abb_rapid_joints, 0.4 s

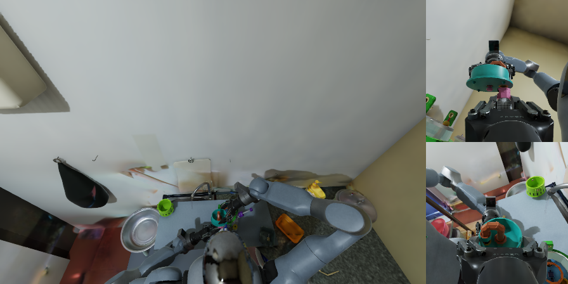R joints 94 52 -124 120 109 -19 -46, 297 -11 363, -19 67 -72, 93 -13 -35, 86. L joints 57 -37 21 -111 -80 -28 60, 253 -7 334, 12 -81 58, -93 11 35, 28. Camera -41 38 1313, 70 -3 -72, -5 -100 -1
T_ROB_R: MoveAbsJ [94.1,52.4,-124.1,119.8,109.0,-19.2,-45.9], vmax, fine, tool0;
T_ROB_R: g_MoveTo 86.1;
T_ROB_L: MoveAbsJ [57.2,-36.6,21.4,-110.8,-80.3,-28.3,59.6], vmax, fine, tool0;
T_ROB_L: g_MoveTo 28.1;

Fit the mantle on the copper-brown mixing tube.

T_ROB_R: g_MoveTo 71.1;
T_ROB_L: MoveAbsJ [58.4,-36.8,19.3,-111.0,-79.8,-27.6,58.9], vmax, fine, tool0;
T_ROB_L: g_MoveTo 26.3;
